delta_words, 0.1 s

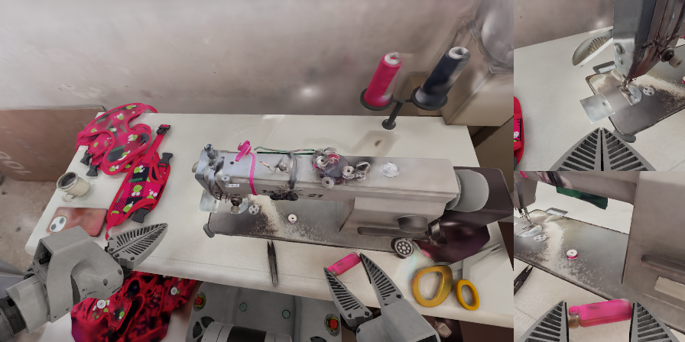R 108 539 47, -25 62 74, 95 0 32, 70. L -277 483 125, 42 67 62, 83 0 -56, 0. Camera 594, -12 88 46, 99 14 0

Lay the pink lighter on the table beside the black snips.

R left 29 down 4 away 1 tipaway 0 close 11 L right 0
